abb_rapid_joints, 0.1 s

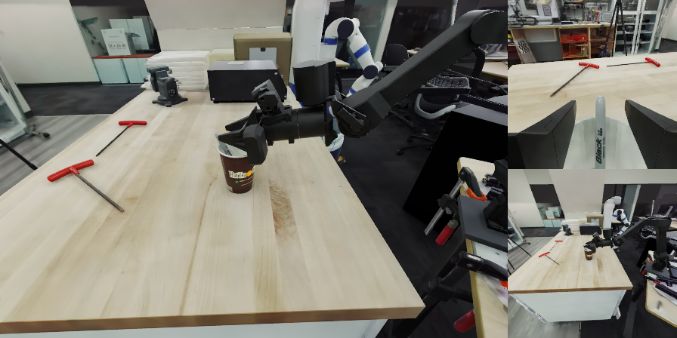R joints 22 115 68 35 0 0, 536 220 136, 91 38 -20, 38 -92 0, 46. Camera 255 547 334, 46 -69 -56, -84 -55 -1
MoveAbsJ [22.3,115.0,68.4,35.2,-0.2,0.0], vmax, fine, tool0;
g_MoveTo 45.8;

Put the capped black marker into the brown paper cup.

MoveAbsJ [22.3,114.1,68.1,34.7,-0.3,0.0], vmax, fine, tool0;
g_MoveTo 85.8;
